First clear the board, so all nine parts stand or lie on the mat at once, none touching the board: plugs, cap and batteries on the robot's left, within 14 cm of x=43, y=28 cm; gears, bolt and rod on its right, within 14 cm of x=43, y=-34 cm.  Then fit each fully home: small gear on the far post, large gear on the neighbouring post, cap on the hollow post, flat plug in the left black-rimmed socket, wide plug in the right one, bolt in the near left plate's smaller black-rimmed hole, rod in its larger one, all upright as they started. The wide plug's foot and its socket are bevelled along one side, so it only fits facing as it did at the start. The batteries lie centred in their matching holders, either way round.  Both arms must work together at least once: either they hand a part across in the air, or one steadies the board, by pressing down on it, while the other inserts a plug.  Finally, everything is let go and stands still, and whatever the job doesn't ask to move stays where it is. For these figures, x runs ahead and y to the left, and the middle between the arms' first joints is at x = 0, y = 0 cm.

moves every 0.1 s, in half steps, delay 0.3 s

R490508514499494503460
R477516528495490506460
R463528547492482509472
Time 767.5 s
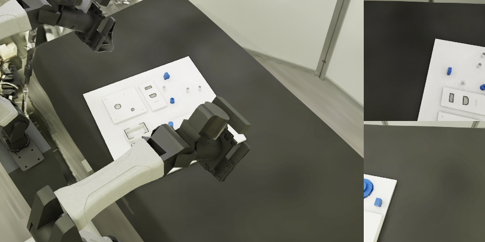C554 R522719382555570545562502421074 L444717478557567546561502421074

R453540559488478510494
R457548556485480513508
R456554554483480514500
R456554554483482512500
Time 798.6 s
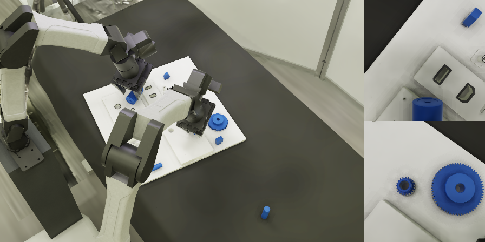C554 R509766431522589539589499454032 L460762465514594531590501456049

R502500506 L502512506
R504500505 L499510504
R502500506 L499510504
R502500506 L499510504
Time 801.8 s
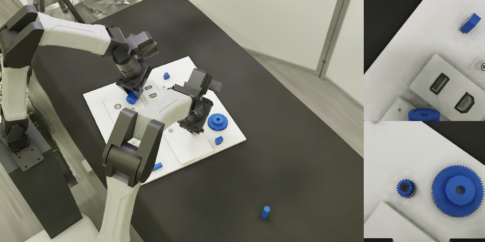C554 R509766432521589540589500454010 L462764467515594531589500455030

hold
R503496501 L500492500501500497490
R503492503 L503486501503500495490
R504488505498500501490 L503474501504500492490
R504482507 L505464503505500490490
R504478507 L503442510505500490490
R504476507501500497490 L499420517505502490490
R504476507 L497422545505504488490
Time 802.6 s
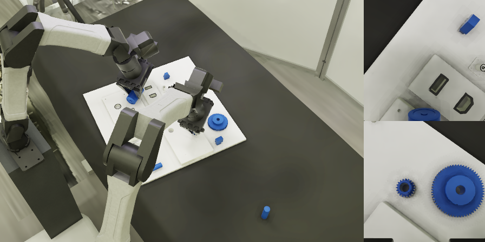C554 R509766432520590538589500454010 L462764467515594531589500455030

R504476507 L494434573507508487490
R502476508 L483454585505510494490
R504464507 L476468583504514499490
R506450506 L480480582502516499490
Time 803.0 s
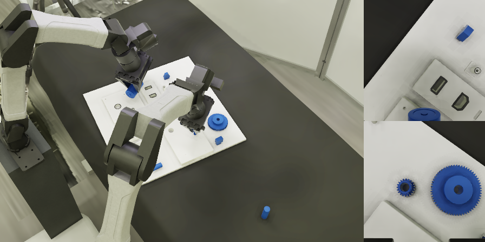C554 R509764432519591537589500454009 L462757470517594531590499455030

R506438506 L480496582501518502490
R509444514509500495490 L483506553499516504490
R526438502511504494490 L483506552499516504490
R539434484509510495490 L481500560499516504490
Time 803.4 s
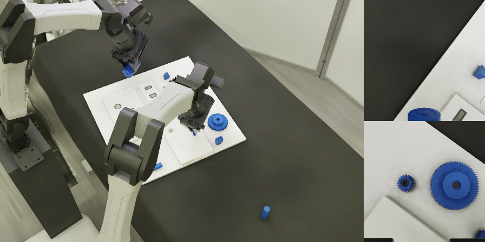C554 R509761430518592534588500453009 L459751486520592533589497454030

R554424471511514494490 L482496577499516503490
R544426486514510491490 L481498560501512502490
R545432482515512489490 L483500560501514502490
R550436474515514489490 L482500562501514502490
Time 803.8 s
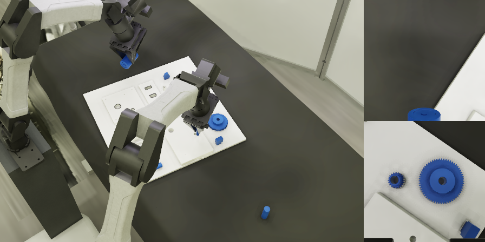C554 R512758427518593531587500450009 L456752496520593531586499449030

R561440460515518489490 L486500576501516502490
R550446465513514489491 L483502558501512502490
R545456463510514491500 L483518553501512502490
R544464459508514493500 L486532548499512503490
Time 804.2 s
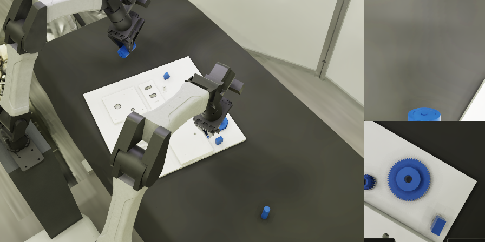C554 R520755422521593530582500443004 L454752507520593530584499445029

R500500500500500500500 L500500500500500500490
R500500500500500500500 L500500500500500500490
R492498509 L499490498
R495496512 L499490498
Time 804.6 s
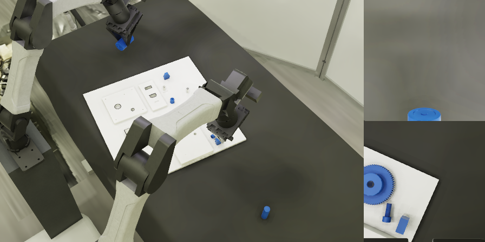C554 R529753415525592529576500435000 L451754516520594529582500442029

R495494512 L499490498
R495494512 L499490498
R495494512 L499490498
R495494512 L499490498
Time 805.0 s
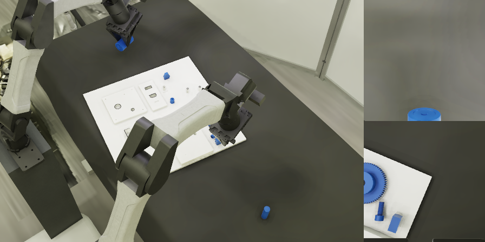C554 R529754414524593527575500434000 L451755516520594528582500443029

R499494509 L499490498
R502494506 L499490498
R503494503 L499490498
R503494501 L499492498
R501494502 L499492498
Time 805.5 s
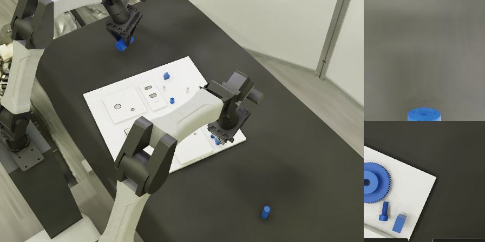C554 R529753415524593528576500435000 L451755516520594528582500443029

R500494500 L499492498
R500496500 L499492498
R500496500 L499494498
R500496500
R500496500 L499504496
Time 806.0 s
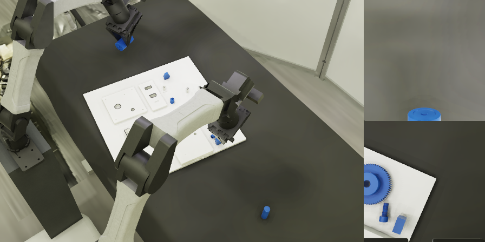C554 R529753415525593528576500435000 L451754516520594529582500443029

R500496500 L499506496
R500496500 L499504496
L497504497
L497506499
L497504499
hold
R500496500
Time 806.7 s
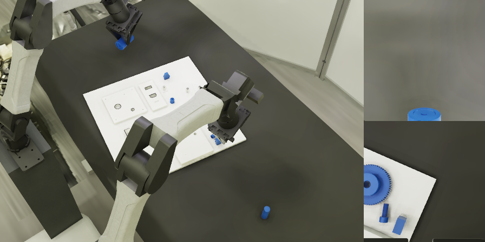C554 R529753415525593529576500435000 L451754516521593529582500443029

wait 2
R491492511505496496540 L501494502
R483486524508494493540 L501486502503500497490
R466488546515486487540 L501476504505500496490
R448494556519482486520 L501466504506500494490
R453506536512486492500 L504470505506500494490
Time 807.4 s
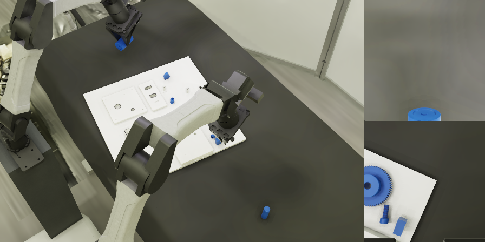C554 R529753417526592530577500436019 L451754516520594529582500443029

R453524530508486493500 L501488510
R458538534512488492500 L498508513502502499490
R468546518507492496500 L496540520499504503490
R472548498 L495562523495506506490
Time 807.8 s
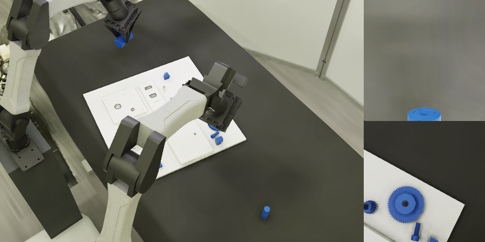C554 R523750428531584544582500443048 L451750516522592531582500443029

R487542485 L492576521494506508490
R495532485 L488580516490506509490
R495526485 L485582513488506510490
R495524485 L489576512490506509490
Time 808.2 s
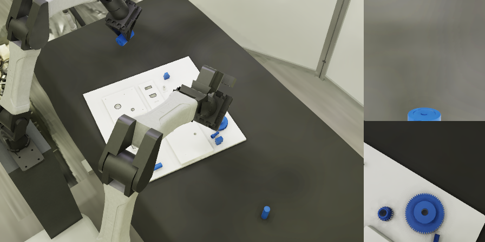C554 R519754433531580551585500447048 L452750518524591533581500442029

R496522487 L492570513492504507490
R495522485 L490566509492504507490
R498518488 L490564507492504507490
R500510492 L490560507492504507490
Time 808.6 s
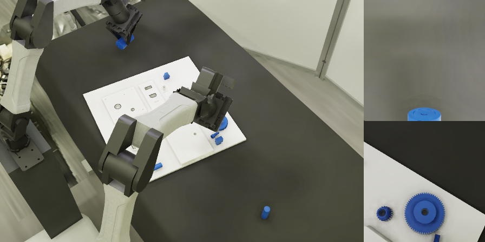C554 R519756433531580551585500447048 L451757520522592532581501441029

R501504497 L491560505491504505490
L491562505491504505490
L490562503491502505490
L490558503491502505490
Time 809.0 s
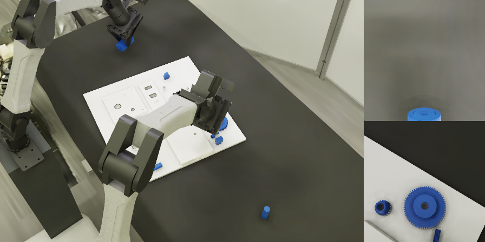C554 R518758431531581549585500447048 L451760520522592531580501440029

L492552500491502505490
L492546502491502505490
L492544502493502504490
L492544502493502504490
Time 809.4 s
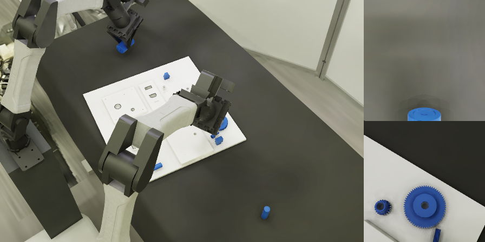C554 R518758431531581549585500447048 L451762520522593531580501440029

L492544502493502504490
L492538500493502504490
L496524499495502504490
L500508500
hold
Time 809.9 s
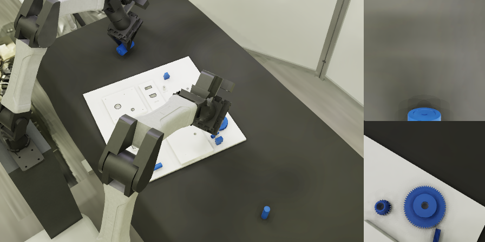C554 R518758431531581549585500447048 L450766521521593529580501440029

hold
R509502516
R520504529
R535504552
R541504563
R539504559
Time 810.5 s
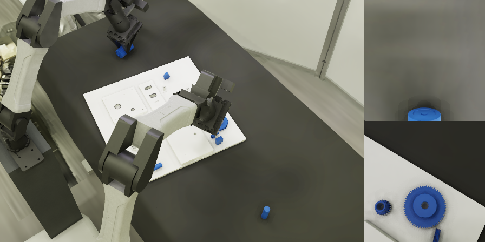C554 R519758432531581549585500447048 L449768521520594528579501439029

R527502540
R522510531
R520518525
R520524523
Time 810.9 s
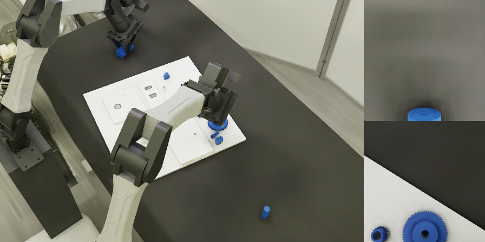C554 R523759440531581549585500447048 L449768521520594528579501439029

R517526520
R516516518
R514512517
R513512515
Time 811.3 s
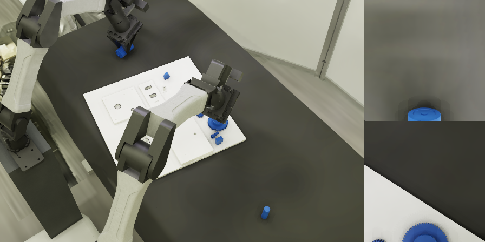C554 R525761443530582549585500447048 L449768521520594528579501439029

R512516513
R512524511
R508524506
R507524502
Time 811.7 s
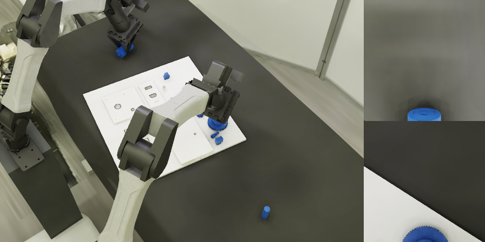C554 R526763444531581549585500447048 L450768521520594528579501439029

R504522501
R504522501
R504522501
R504522501
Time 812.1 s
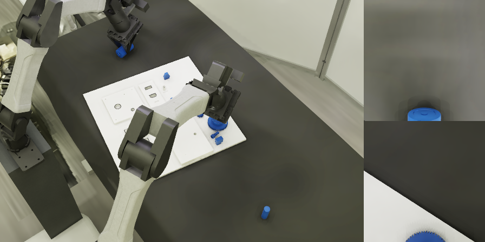C554 R526763445531581550585500447048 L450768521520594528579501439029

R504518501
R505506503
R508494504
R508490504
R508490504
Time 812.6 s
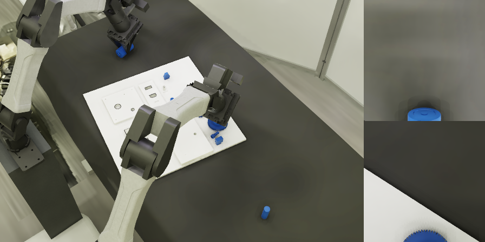C554 R526767444530582548585500447048 L450768521520594528579501439029

R505492503
R504496501
hold
hold
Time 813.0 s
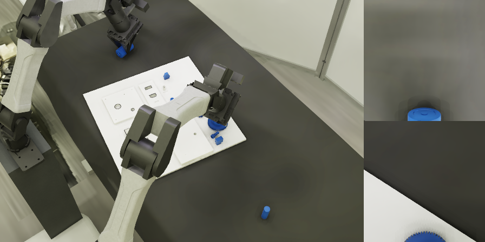C554 R527766445530582549585500447048 L450768521520594528579501439029

hold
R500500500497500499460
R498500501497500499460
R497502499498500501465
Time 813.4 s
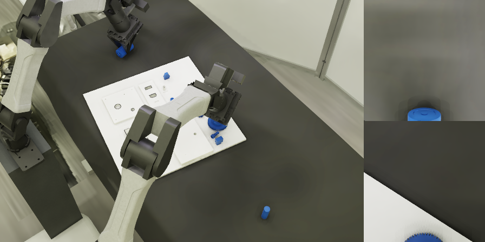C554 R527766445531581549585500447048 L450768521520594528579501439029

R495504497498500501471
R495504497498500501471
R497504497498500501471
R497504497
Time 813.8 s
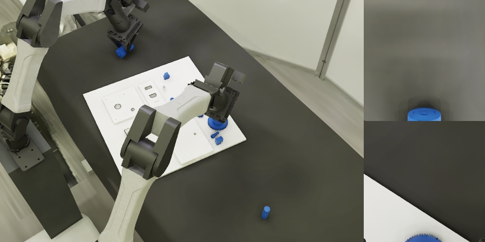C554 R527765445531581550585500447029 L450768521520594528579501439029

R497502499
hold
hold
hold
hold
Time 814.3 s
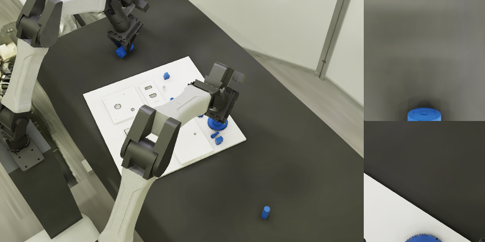C554 R527765445531582549585500447029 L450768521520594528579501439029

R500494500 L500498500500500500522
R501488502501500497490 L501496502500500500522
R503476503505500496490 L501492502502500499521
R503466503507500496490 L501480504
R505442503507500496490 L504462507506500494500
R504418501507500496490 L505452509510500493500
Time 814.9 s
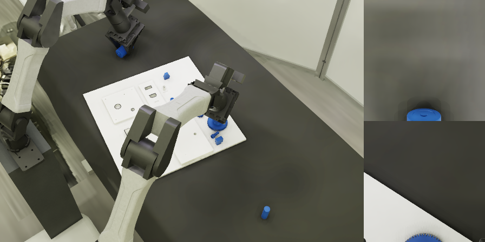C554 R527765445530582549585500447029 L449769520519594527579501439050

R517398486507506496490 L507444508512500492500
R535382477512510492490 L507438508512500490500
R547376469515512489490 L507432510513500489500
R560390452515518489490 L504418505513500489500
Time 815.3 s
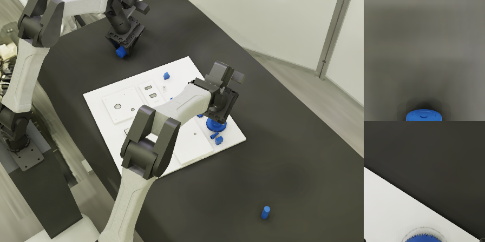C554 R526764443529584546585500447029 L449770520519595526579501439051

R566408442515520489490 L500402500513500489500
R563430432512522490490 L496390495513500489500
R539450444506516494490 L499398498513500489500
R536464442505516496490 L514404485513502489500
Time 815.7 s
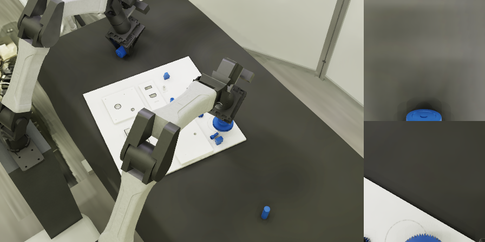C554 R532756438532583545582500442029 L449769520519595526579501439051

R537468438505516496490 L526406469513504489500
R545468423505520496490 L532404456513504489500
R540460439507516496490 L530412463513504489500
R540456441508516493490 L532428450512502490478
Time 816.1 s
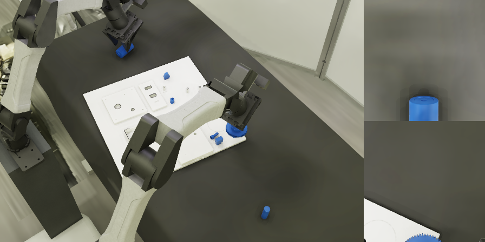C554 R540753429537583542576499435029 L449762519520594527579501439051

R538458442508516493490 L531448438510502491478
R543460430506518494490 L535458424510502493491
R536462442506516494490 L528460437508502493508
R538462440506516494490 L529458438510502491500
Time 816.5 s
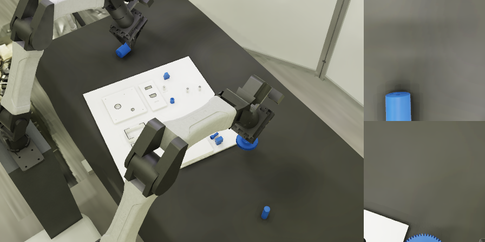C554 R547753419540583538570499428029 L455756513525592529576500435029

R537462438506516494490 L529458438512500490500
R542462428506518494490 L531458432512500490500
R534462441506516494490 L526458442510500491500
R534464441506516494490 L528458441508500491500
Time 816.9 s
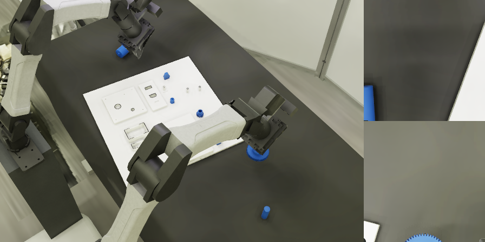C554 R554753410543584534563499423029 L462756502527592529573500431027

R533466439506516494490 L527458439510500491500
R540468429506518494490 L531460432510500491500
R532470442505514494490 L524460442510500491500
R527490452505512494490 L526458442509500489500
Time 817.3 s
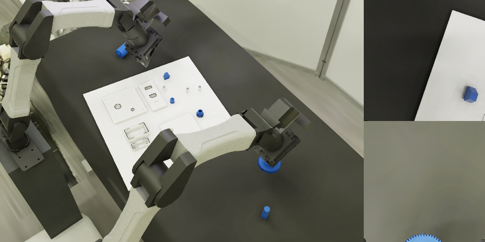C554 R561753400546584530556499417029 L469756492530591530570501429027

R522510464505510494490 L526458442509500489500
R522530462505510496490 L530458434509500489500
R513528462502508499490 L522460445507500489500
R506538471 L524460442507500487500
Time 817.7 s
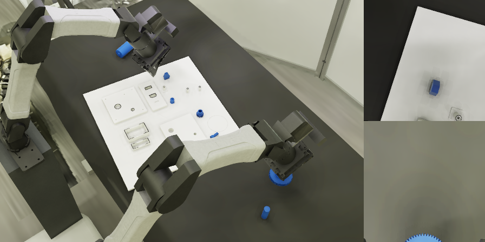C554 R567753391549583527549499413029 L476756483532590531567501426027

R498550488 L528460441508500487500
R492564494 L531460433508500487500
R487558492 L522462445507500489500
R487548492 L525464446505500490500
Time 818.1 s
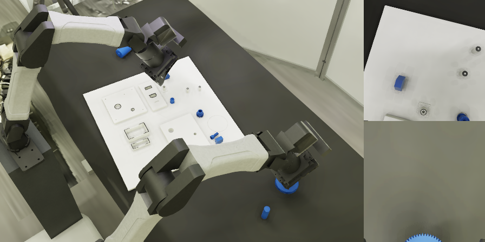C554 R571757388553581526545499411029 L482755473535588531564501423027

R492534494 L531464446507500487500
R494528495 L542462441508500487500
R492526494 L537464451507500487500
R489524493 L543466449505500488500
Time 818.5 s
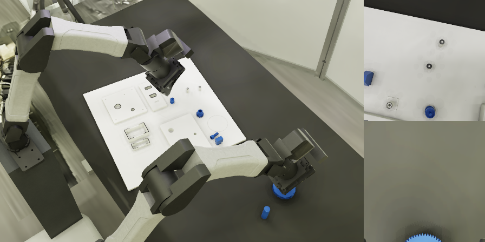C554 R570764387552581526545499411029 L487755462538587531561502421027

R492520494 L542474447505500488500
R492516494 L547476441505500490500
R492516494 L536476449505500490500
R492512494 L538474446505502490500
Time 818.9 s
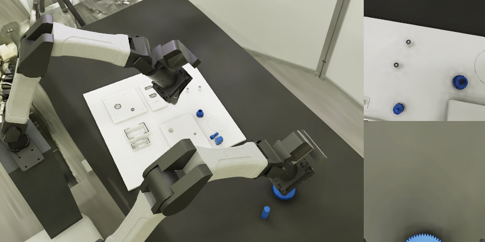C554 R570765387552581526545499411029 L493753453542585532558501419027

R497506497 L540474448505500490500
L548474439505502490500
L534476449503500491500
L534476447503502491500
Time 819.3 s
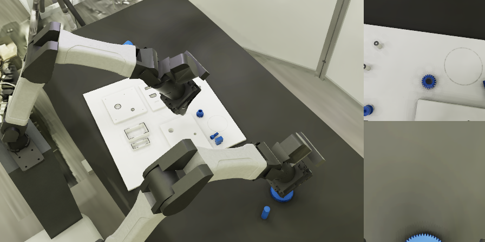C554 R569767387552582525545499411029 L500753443545583532555502417027

L538474446503500491500
L547472441503502491500
L534474449503502491500
L529482453503500491500
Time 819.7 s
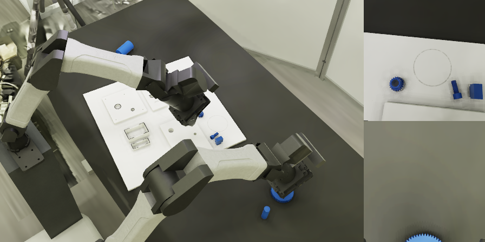C554 R570767386552582525545499411029 L507753434549582531552502415027

L525488465502498493500
L526490469502498493500
L521490468502500493500
L516488472502500493500
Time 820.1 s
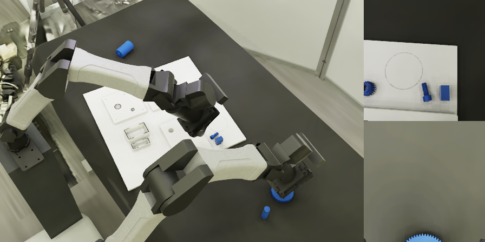C554 R570767386552582525545499411029 L513754425551580530549502413027

L513480481502498493500
L510482491502498493500
L508486498500496494500
L504492499500496494500
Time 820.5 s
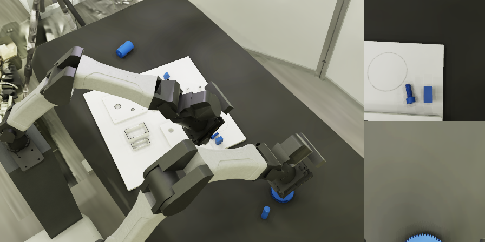C554 R570767386552582525545499411029 L516756420552580530548502412027

L504498499500496494500
L499502498
L492508500
L487510500
